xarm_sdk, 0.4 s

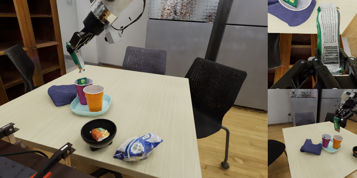R 508 80 291, -12 68 -72, -99 -16 1, 38. Camera -2 -345 421, 86 28 -43, 33 -94 5
arm.set_servo_cartesian([508.4, 80.1, 291.0, 178.9, 44.0, -81.3])
arm.set_gripper_position(371)

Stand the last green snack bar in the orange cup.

arm.set_servo_cartesian([523.5, 29.3, 279.1, 179.1, 55.8, -77.4])
arm.set_gripper_position(0)
